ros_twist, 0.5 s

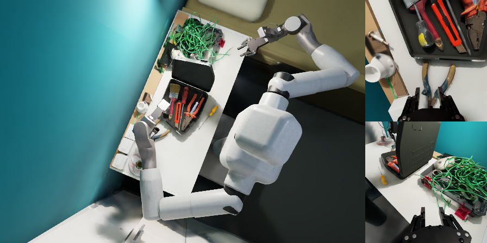R 184 -434 137, 61 61 -50, 71 -71 0, 30. L 427 96 75, -2 -12 -99, -97 22 -1, 39. Camera 233 152 1397, 5 -11 -99, -90 -43 0

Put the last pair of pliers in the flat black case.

right_twist: {linear: {x: 0.000, y: 0.000, z: 0.000}, angular: {x: 0.00, y: 0.00, z: 0.00}}
right_gripper: {position: 0.030}
left_twist: {linear: {x: 0.025, y: 0.149, z: -0.003}, angular: {x: 0.68, y: -0.24, z: -0.39}}
left_gripper: {position: 0.046}
